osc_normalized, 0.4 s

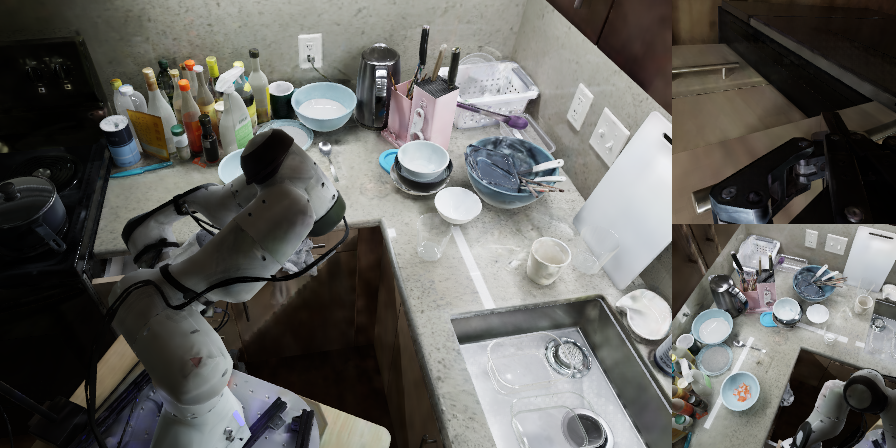R 252 312 -91, -12 54 -83, -53 67 51, 0. Camera -285 -382 1015, 64 24 -73, 35 -94 0

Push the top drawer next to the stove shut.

[0.248, 0.143, -0.007, 0.116, -0.126, 0.010, 0.99]
